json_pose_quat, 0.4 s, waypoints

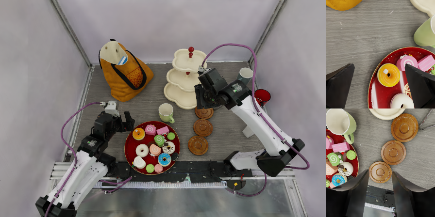R 233 -152 280, 56 16 -82, 21 -98 -5, 38. L 218 225 158, 84 -23 -49, -14 -97 21, 86. Camera -185 -6 963, 50 4 -86, 1 -100 -4
{"right": {"position": [0.233, -0.152, 0.280], "rotation": [0.054, -0.948, -0.092, -0.299], "gripper": 0.038}, "left": {"position": [0.218, 0.225, 0.158], "rotation": [0.127, 0.863, -0.008, 0.489], "gripper": 0.086}}

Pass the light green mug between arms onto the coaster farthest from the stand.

{"right": {"position": [0.230, -0.088, 0.302], "rotation": [0.064, -0.931, -0.296, -0.206], "gripper": 0.036}, "left": {"position": [0.251, 0.170, 0.159], "rotation": [0.242, 0.772, -0.233, 0.540]}}
